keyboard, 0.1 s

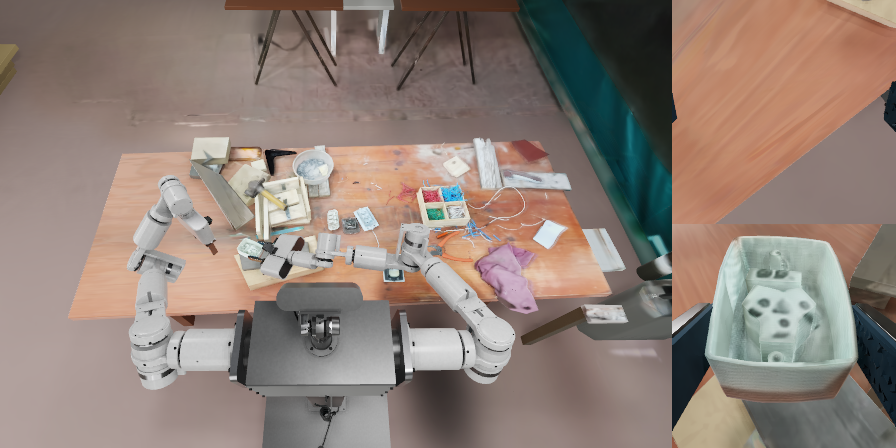R -280 1162 568, -80 47 37, 42 0 91, 56. L -451 1109 571, 2 100 -6, 75 -6 -66, 94. Camera 1336, 1 86 51, 100 -1 0

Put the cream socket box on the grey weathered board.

R> a1 s1 x41
